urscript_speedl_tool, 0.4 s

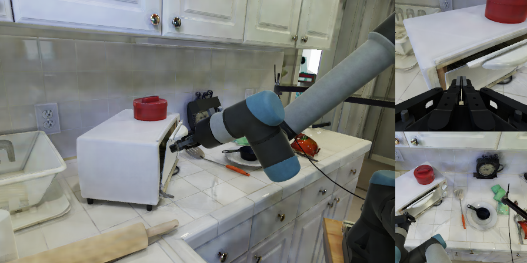R -45 256 657, -69 53 50, 59 0 81, 1. Camera 441, 2 30 95, 100 -5 0

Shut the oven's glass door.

speedl(in_tool([0.021, -0.019, 0.027, 0.00, 0.00, 0.00]), a=5)
rq_move(255)
